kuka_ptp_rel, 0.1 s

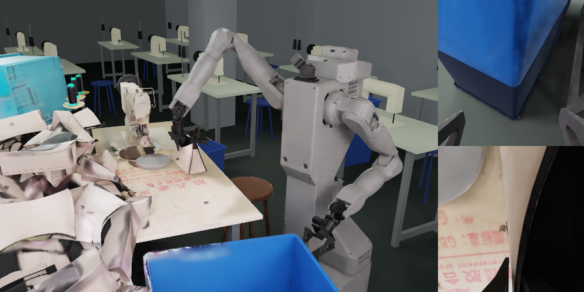R joints 18 -136 28 109 120 10 -38, 400 -564 116, 1 1 -100, -90 43 0, 9. L joints -48 5 2 -124 6 19 -1, 310 251 -133, 84 0 -54, 0 -100 0, 89. Torso joints -447. Base. Head -46 48. Camera 1608 1101 879, -63 -70 -34, -74 67 0

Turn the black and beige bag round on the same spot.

R: PTP_REL {A1 0.29, A2 0.00, A3 -0.06, A4 -0.09, A5 0.00, A6 0.00, A7 0.00}
R: GRIP(0.0)
